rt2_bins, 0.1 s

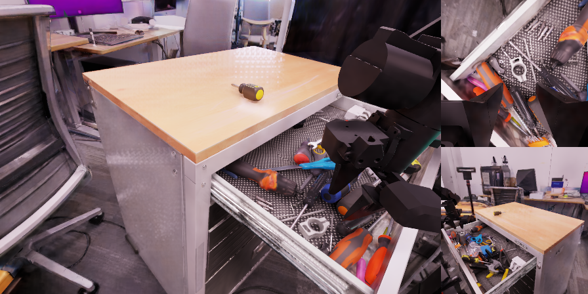R 218 284 -49, 15 18 -97, 79 -62 0, 46. Camera 170 590 200, 60 -57 -57, -66 -75 6

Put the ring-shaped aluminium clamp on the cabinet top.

0 128 128 127 127 128 130 120
